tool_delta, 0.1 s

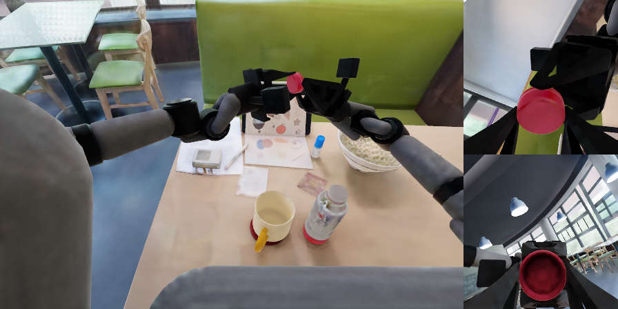R 148 244 450, -82 -57 -3, -33 42 84, 41. L 127 245 446, 91 -6 41, 23 91 -36, 41. Base. Camera 565, 0 72 70, 100 0 0

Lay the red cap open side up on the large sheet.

R500500500500500500459 L500500500500500500459 B500500500
